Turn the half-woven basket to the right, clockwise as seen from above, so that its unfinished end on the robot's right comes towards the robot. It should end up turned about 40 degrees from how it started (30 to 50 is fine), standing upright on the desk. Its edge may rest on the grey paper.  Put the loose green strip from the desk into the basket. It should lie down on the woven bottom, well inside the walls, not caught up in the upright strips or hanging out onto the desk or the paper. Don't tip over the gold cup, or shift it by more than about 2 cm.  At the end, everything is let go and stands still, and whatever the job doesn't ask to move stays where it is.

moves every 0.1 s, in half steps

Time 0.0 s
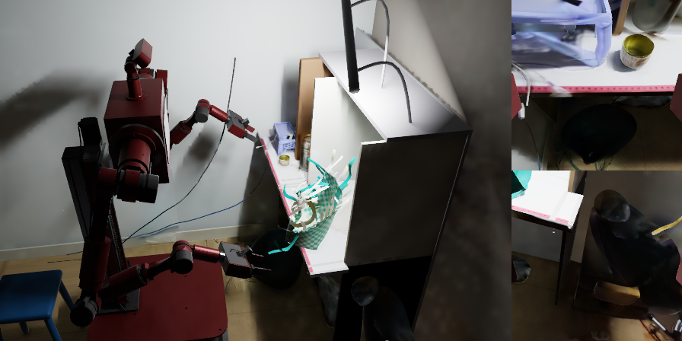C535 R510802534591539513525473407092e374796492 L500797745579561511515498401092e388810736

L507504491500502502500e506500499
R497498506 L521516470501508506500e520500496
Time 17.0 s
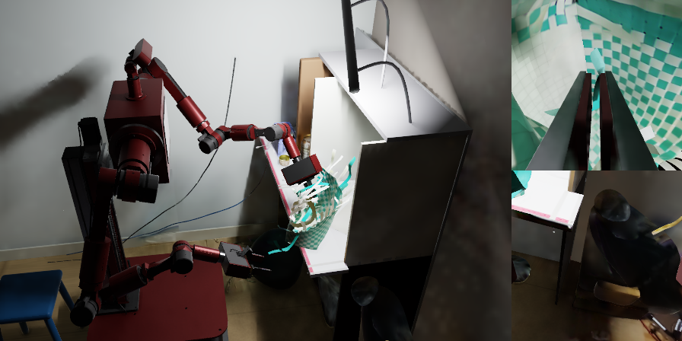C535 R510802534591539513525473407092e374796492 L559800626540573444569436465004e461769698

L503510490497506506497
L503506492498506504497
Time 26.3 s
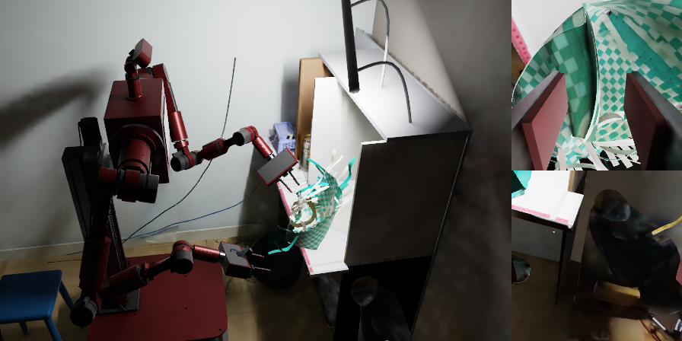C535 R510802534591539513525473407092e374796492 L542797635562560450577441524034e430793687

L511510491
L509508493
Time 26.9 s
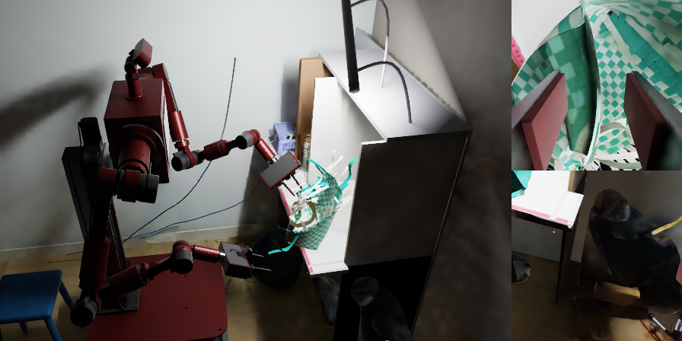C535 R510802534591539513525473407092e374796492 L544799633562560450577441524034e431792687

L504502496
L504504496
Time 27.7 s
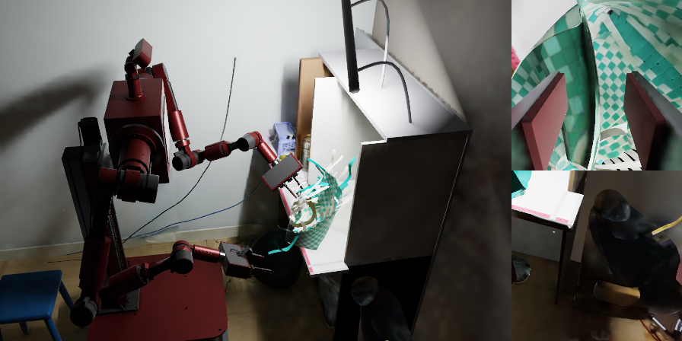C535 R510802534591539513525473407092e374796492 L546801632562560450577441524034e432791686

L502504496
L504504498
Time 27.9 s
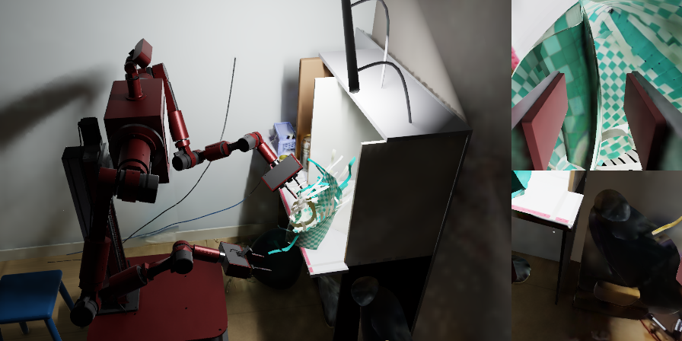C535 R510802534591539513525473407092e374796492 L546801631562560450577441524034e432791686

L504502498
L504502498
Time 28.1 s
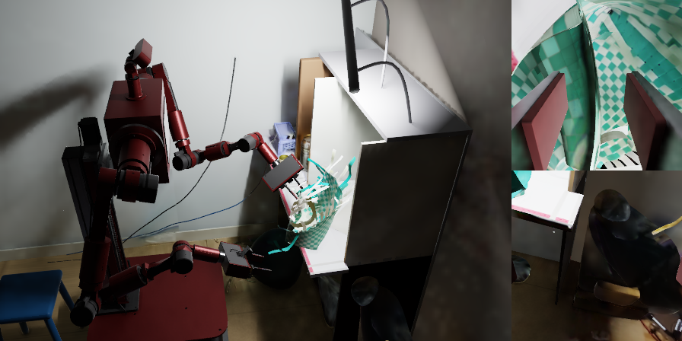C535 R510802534591539513525473407092e374796492 L547801631562560450577441524034e432791686

L502504496
L502504496
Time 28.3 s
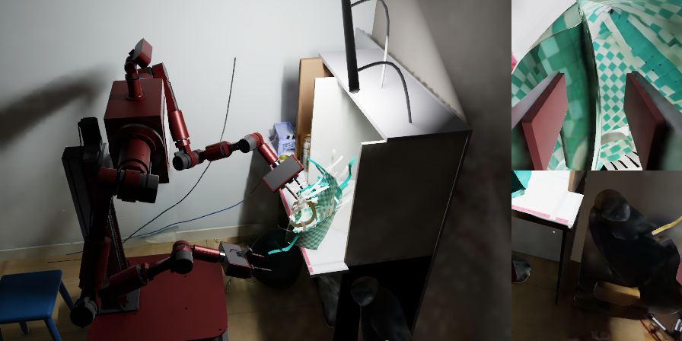C535 R510802534591539513525473407092e374796492 L547802631562560450577441524034e432791686

L502502498
L502502498
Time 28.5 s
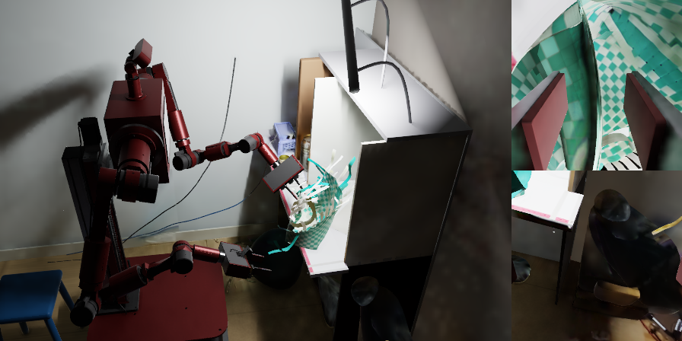C535 R510802534591539513525473407092e374796492 L547802630562560450577441524034e432791686

L502500500500498500466
L500500500500498500466
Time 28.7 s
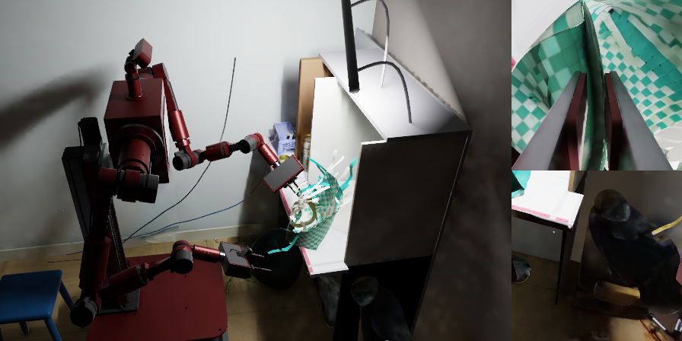C535 R510802534591539513525473407092e374796492 L548802630562560450577441524010e432791686

L500500500500500500490
L500500500500500500491
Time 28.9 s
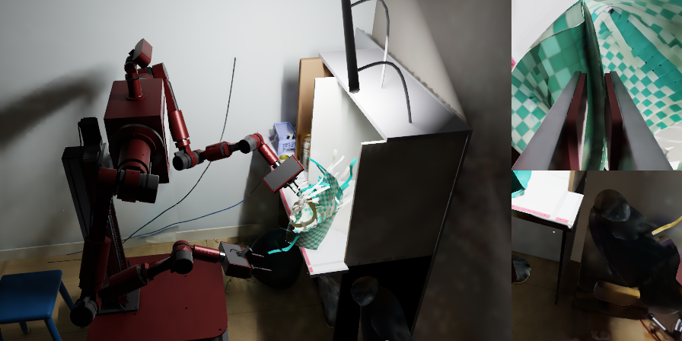C535 R510802534591539513525473407092e374796492 L547802630562560450577441524010e432790686

L500500500500500500491
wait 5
L500488498499496494491
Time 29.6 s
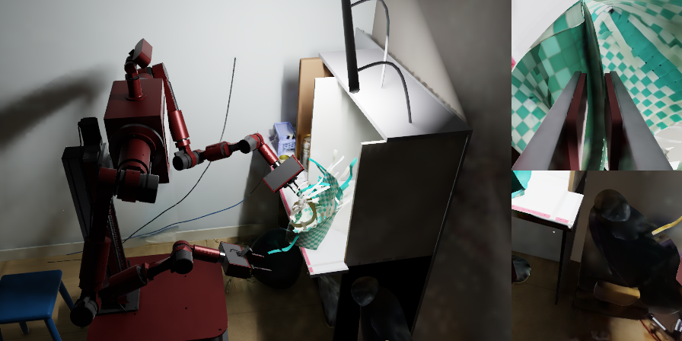C535 R510802534591539513525473407092e374796492 L548802631563560451576440525010e432791685

L502476498497492490491
L502474498497492490491
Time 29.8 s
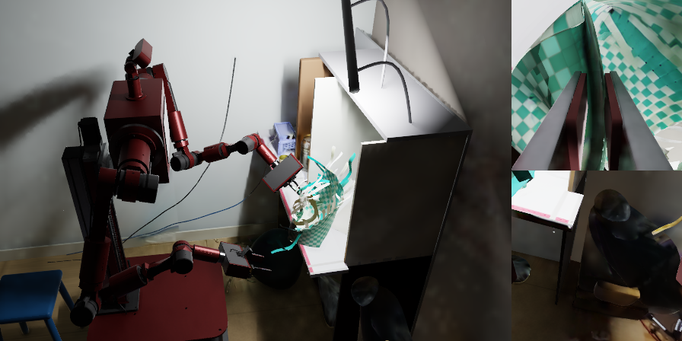C535 R510802534591539513525473407092e374796492 L548799630567557452573438528010e430791685

L512484501499508494491
L522492504498524498491
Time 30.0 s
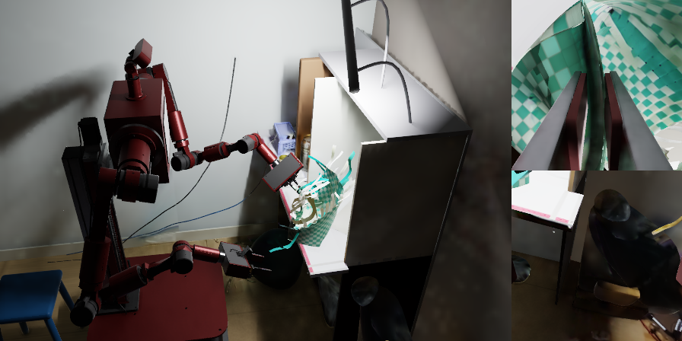C535 R510802534591539513525473407092e374796492 L549798629565555447574437524010e433791687

L528496505500528500491
L530496505500528500491
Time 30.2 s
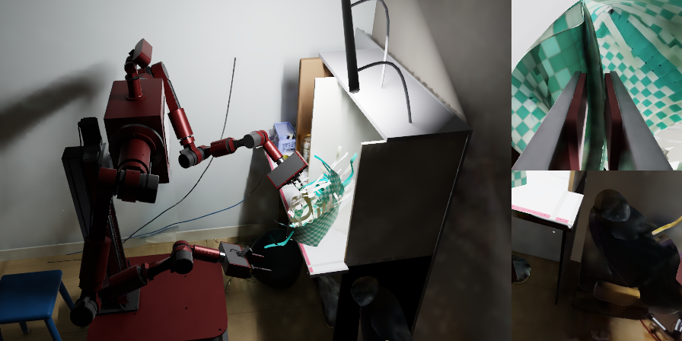C535 R510802534591539513525473407092e374796492 L552798630559555441576437516010e439789693

L518496506500514500491
L516498502498514500491
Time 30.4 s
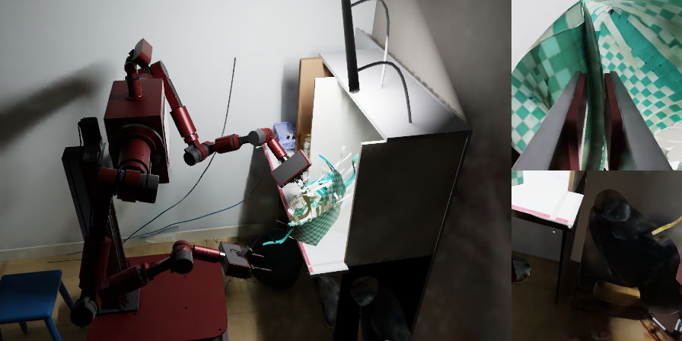C535 R510802534591539513525473407092e374796492 L554798631555555438576436511010e444787698

L522500498500526500491
L520494504500516500491
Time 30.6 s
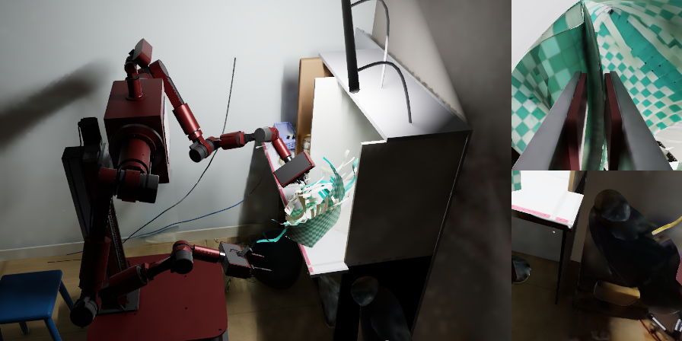C535 R510802534591539513525473407092e374796492 L556798631550555433577436505010e448784702

L518494502498514500492
L518500498500520500492
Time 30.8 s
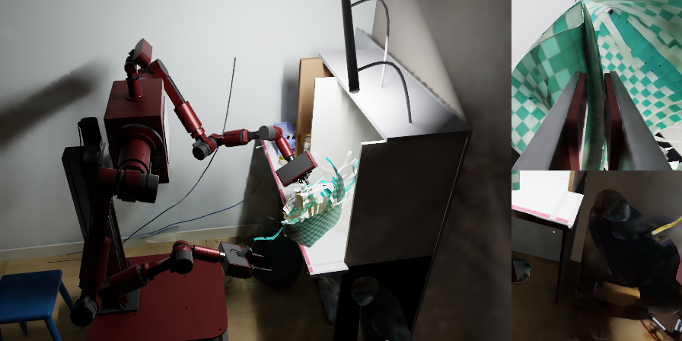C535 R510802534591539513525473407092e374796492 L557798630545555430577437500010e452781704

L518498500500516502492
L516494498500516500492
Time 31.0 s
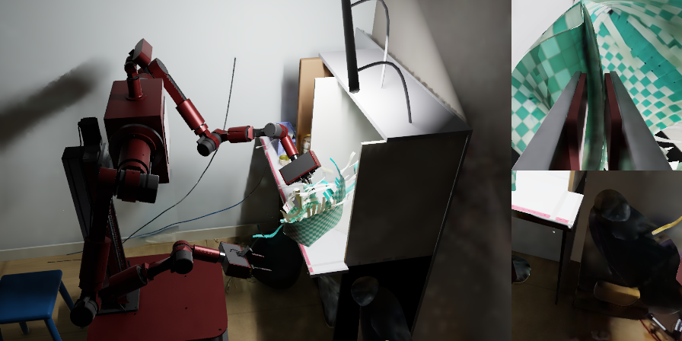C535 R510802534591539513525473407092e374796492 L559798630540556427577437495010e456777706

L516496498500516500492
L518494498498516500492
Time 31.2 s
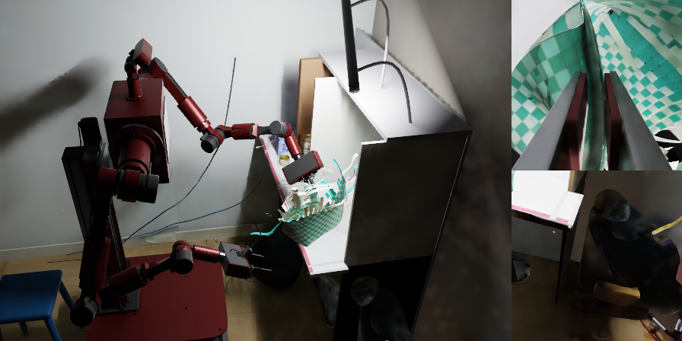C535 R510802534591539513525473407092e374796492 L560798630536555425577437490010e460773708

L514494497498512500492
L512496497500508500492
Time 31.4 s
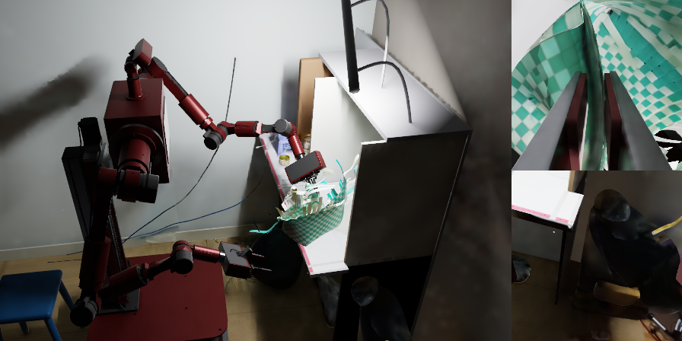C535 R510802534591539513525473407092e374796492 L562798630533555423576437487010e463769708

L510500497500510500492
L510498497500512500492
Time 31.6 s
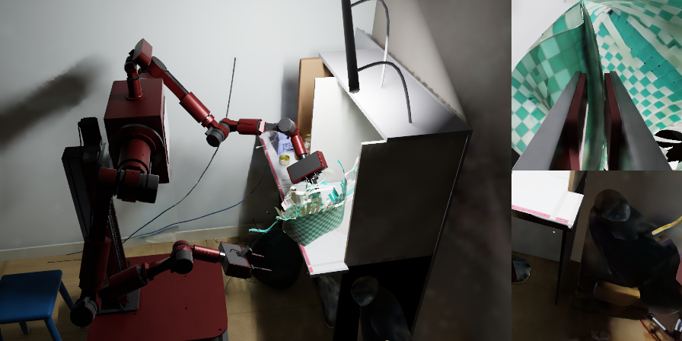C535 R510802534591539513525473407092e374796492 L563799630529556422575437483010e466765709

L510496497500510500492
L508494497
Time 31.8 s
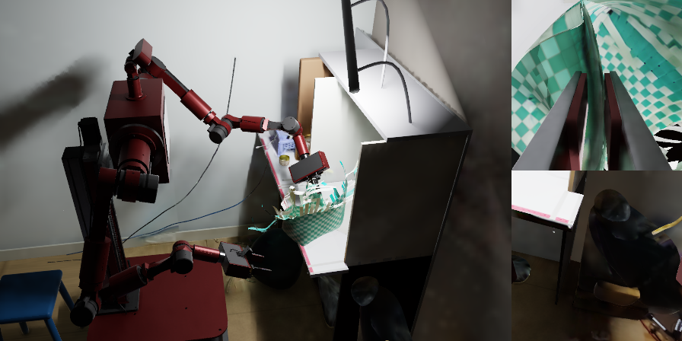C535 R510802534591539513525473407092e374796492 L563799630527556421575437481010e468761709

L504500498
L500506498
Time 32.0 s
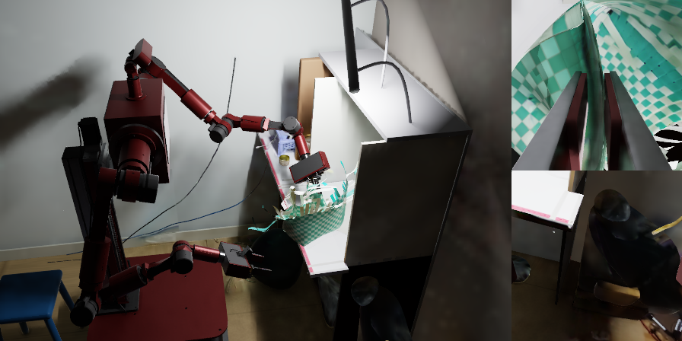C535 R510802534591539513525473407092e374796492 L564799630527556421575437481009e468761708

L500506500
L500506500
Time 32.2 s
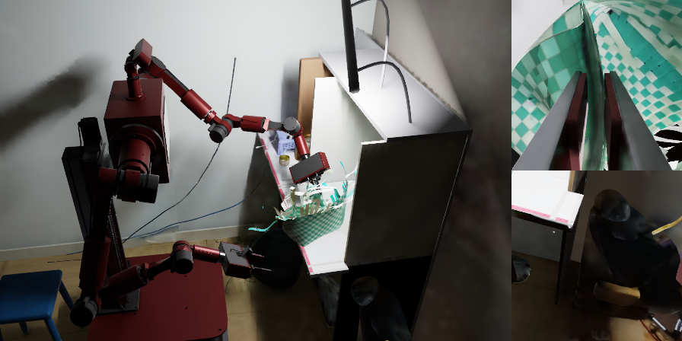C535 R510802534591539513525473407092e374796492 L564800630527556421575436481009e468761708

L500506500
L502506500
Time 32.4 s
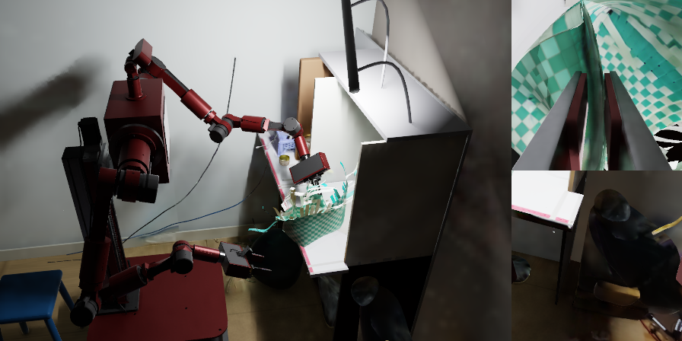C535 R510802534591539513525473407092e374796492 L564800630527556421575436481009e468761708

L500504498
L500504498
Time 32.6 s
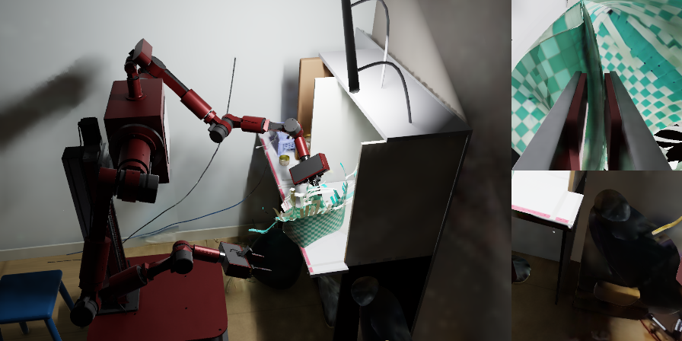C535 R510802534591539513525473407092e374796492 L564801629527556421575436481009e468761708

L500504500
L500504500
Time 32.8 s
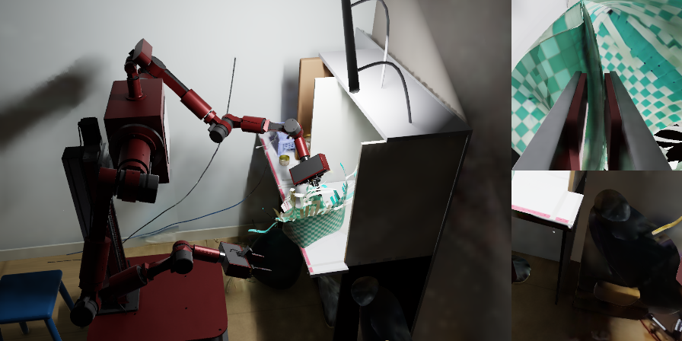C535 R510802534591539513525473407092e374796492 L564801629527556421575437481009e468761708

L500504500
L500504500
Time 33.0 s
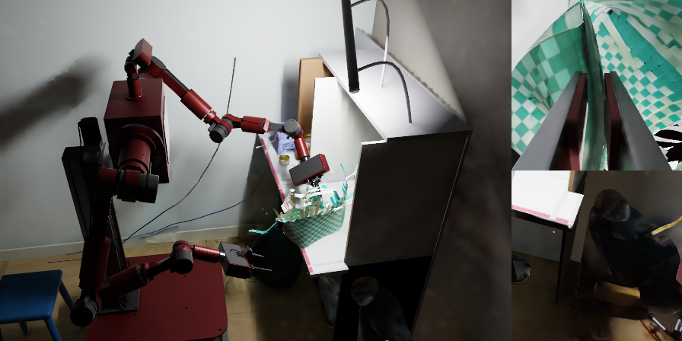C535 R510802534591539513525473407092e374796492 L564802630527556421575437481009e468761708

L500504500
L500506500
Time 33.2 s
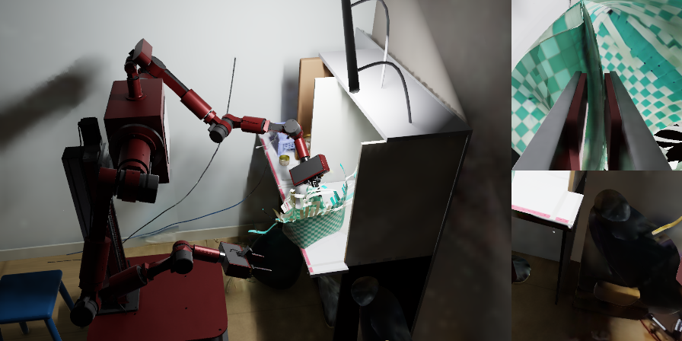C535 R510802534591539513525473407092e374796492 L564803630527556421575437481009e468761708

L500504498
hold
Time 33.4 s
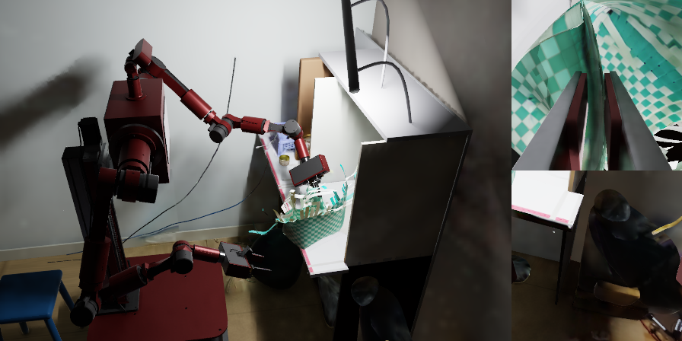C535 R510802534591539513525473407092e374796492 L564803629527556421575436481009e468761708

hold
hold
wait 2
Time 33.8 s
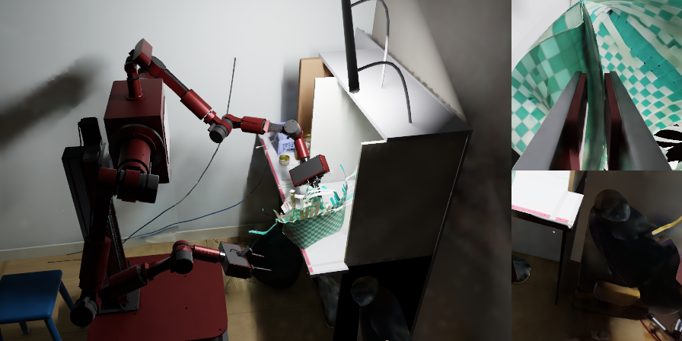C535 R510802534591539513525473407092e374796492 L564803629527556421575436481009e468760708

L500500500500502500526
L500500500498502500526
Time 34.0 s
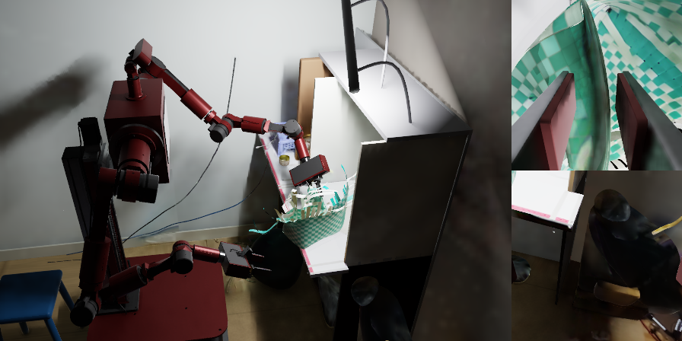C535 R510802534591539513525473407092e374796492 L564803629526555421575437481029e468760708

L500500500500500500510
hold
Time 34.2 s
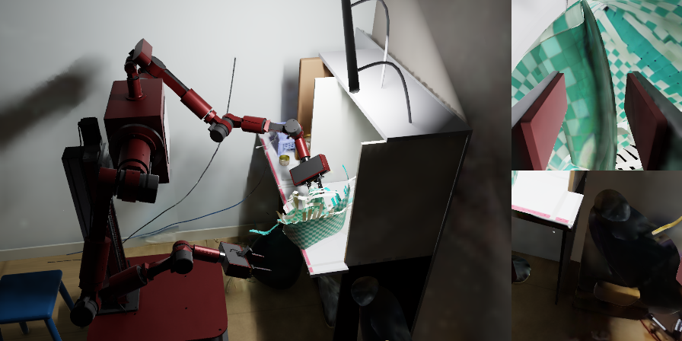C535 R510802534591539513525473407092e374796492 L564802629527555421575436481035e468760708

hold
hold
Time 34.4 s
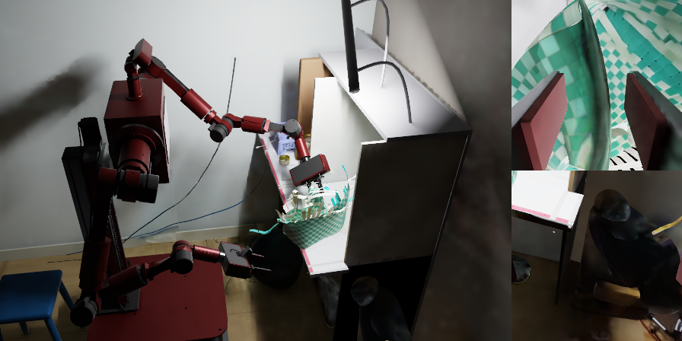C535 R510802534591539513525473407092e374796492 L564802629527555421575436481035e468760708

L497494510
L494486520
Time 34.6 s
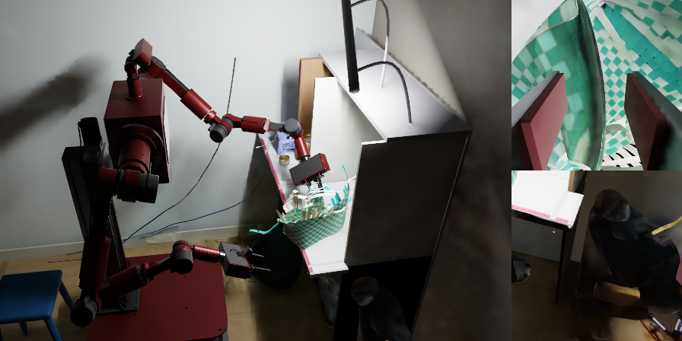C535 R510802534591539513525473407092e374796492 L564800630527555421574436481035e468761708

L494488522
L492488519
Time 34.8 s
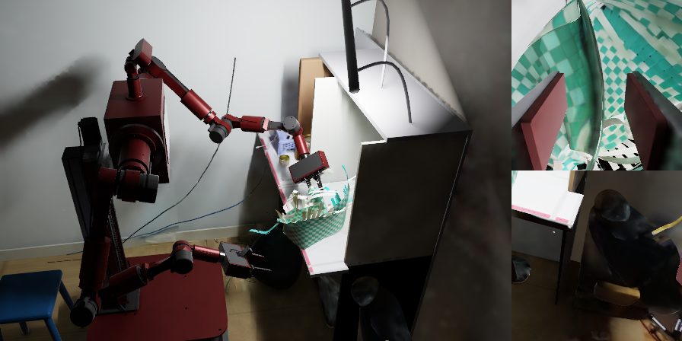C535 R510802534591539513525473407092e374796492 L563799632527555421574436481035e467762710

L490486517
L488484519
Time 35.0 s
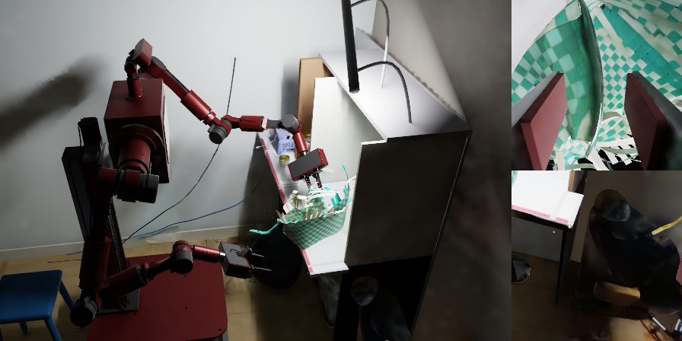C535 R510802534591539513525473407092e374796492 L562797634527555421574436481035e467764712

L488484521
L490484521
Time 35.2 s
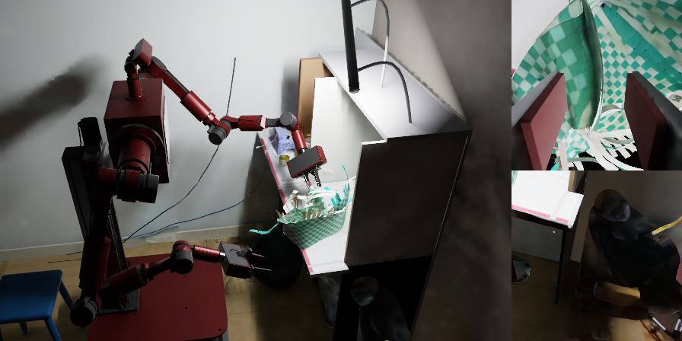C535 R510802534591539513525473407092e374796492 L561795636527555421574436481035e466766713

L493490515
L491488509
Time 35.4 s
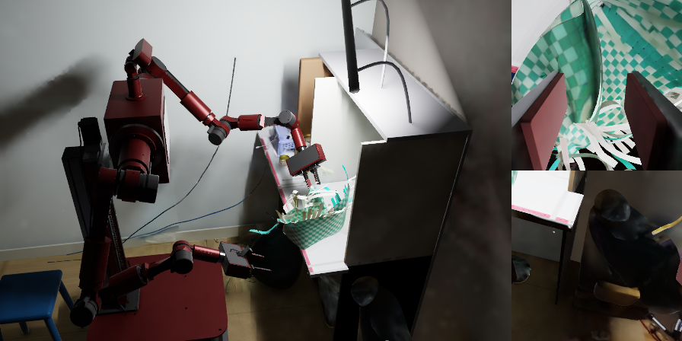C535 R510802534591539513525473407092e374796492 L560794637527555421574436481035e465767714

L487482507
L485478507
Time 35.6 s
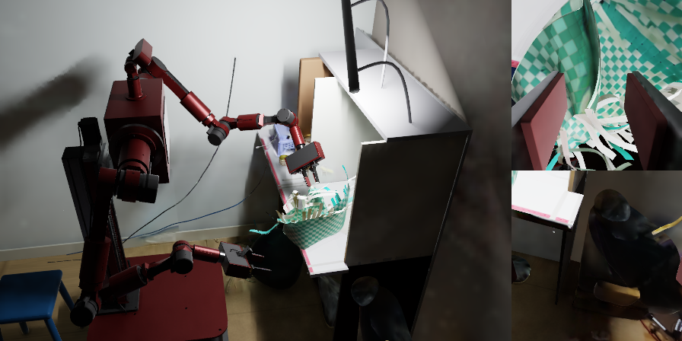C535 R510802534591539513525473407092e374796492 L559791638527555421574436481035e464768715

L485480509
L485480509
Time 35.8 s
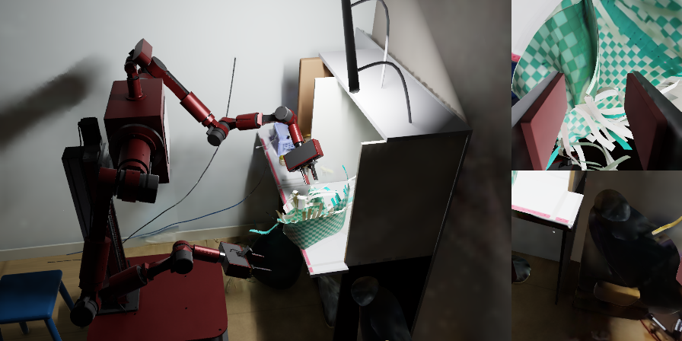C535 R510802534591539513525473407092e374796492 L557789639527555421574436481035e464769716

L489486505
L489486505
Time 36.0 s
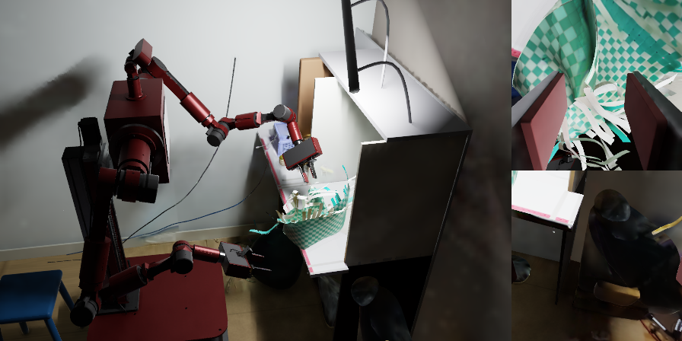C535 R510802534591539513525473407092e374796492 L556787639527555421574436481035e463769716

L487480507
L489484507
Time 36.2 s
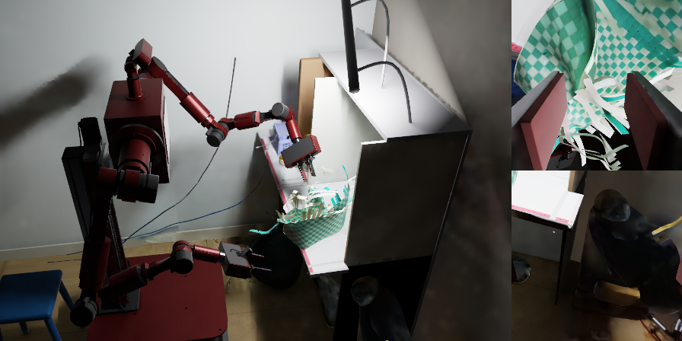C535 R510802534591539513525473407092e374796492 L555785640527555421574436481035e463770717

L496496504
hold
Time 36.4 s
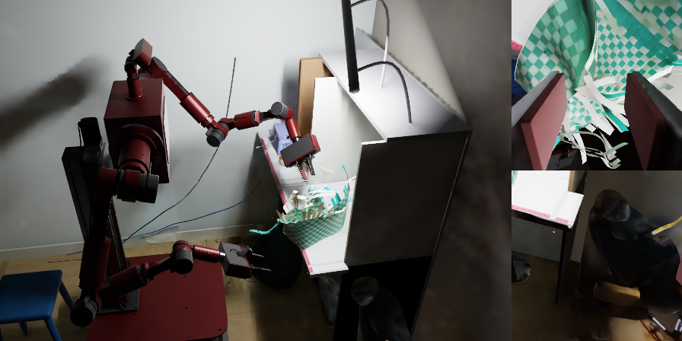C535 R510802534591539513525473407092e374796492 L554785640527555421574436481035e463770717

hold
hold
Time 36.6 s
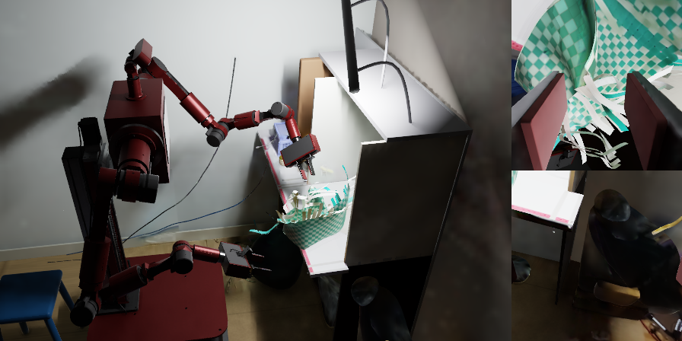C535 R510802534591539513525473407092e374796492 L554785640527555421574436481035e463770717

hold
hold
